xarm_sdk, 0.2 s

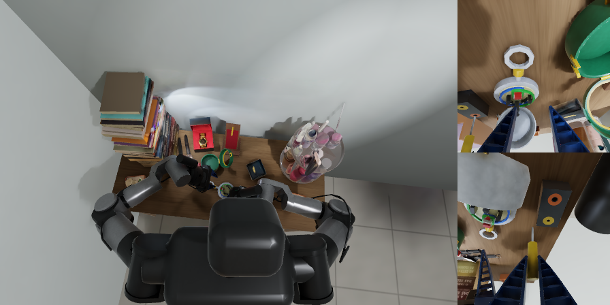R 204 17 111, 1 51 -86, -100 -5 -4, 13. L 312 63 82, 2 -48 -88, 98 -17 11, 39. Camera 70 10 1239, 32 -1 -95, 1 -100 1
right.set_servo_cartesian([204.3, 17.2, 111.0, -177.6, 30.8, -86.0])
right.set_gripper_position(106)
left.set_servo_cartesian([312.4, 63.4, 81.8, 172.8, 27.6, 77.0])
left.set_gripper_position(329)

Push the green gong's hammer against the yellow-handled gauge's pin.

right.set_servo_cartesian([178.6, 18.5, 100.2, -179.3, 30.1, -83.6])
right.set_gripper_position(0)
left.set_servo_cartesian([312.3, 63.9, 81.6, 172.8, 27.7, 77.2])
left.set_gripper_position(334)
